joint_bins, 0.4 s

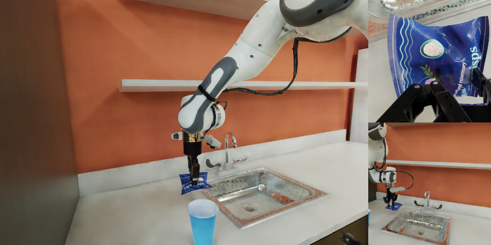R joints 8 28 9 -112 -6 139 -56, 588 179 97, -1 1 -100, -96 27 1, 44. Camera -40 473 425, 92 -38 -12, -39 -92 -4

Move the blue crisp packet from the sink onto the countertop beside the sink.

135 142 128 142 126 128 136 129
